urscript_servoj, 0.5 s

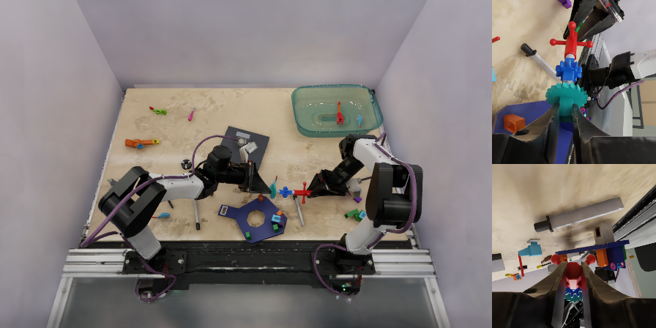R joints -4 97 60 -72 -25 79, 214 -212 82, -28 45 -85, -96 -11 26, 18. L joints -41 96 42 31 44 -45, 211 -58 123, 5 -96 -29, -45 -28 85, 14. Camera -155 12 954, 48 0 -87, 0 -100 0
servoj([-0.0671, 1.6855, 1.0444, -1.2614, -0.4412, 1.3760]) # right
rq_move(202) # right
servoj([-0.7171, 1.6841, 0.7335, 0.5457, 0.7599, -0.7863]) # left
rq_move(214) # left

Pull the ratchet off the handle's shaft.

servoj([-0.0734, 1.6944, 1.0464, -1.2486, -0.4234, 1.3665]) # right
rq_move(255) # right
servoj([-0.6940, 1.6487, 0.7202, 0.5378, 0.7832, -0.7776]) # left
rq_move(255) # left
